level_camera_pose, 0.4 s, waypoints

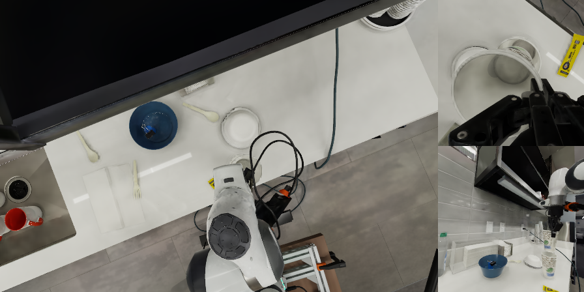R 53 759 -75, 11 98 16, -53 19 -83, 6. Camera 1013, 0 100 4, 100 0 0
R513690231511598516447519417006

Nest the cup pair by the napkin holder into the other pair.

R513703233512598519448522418006
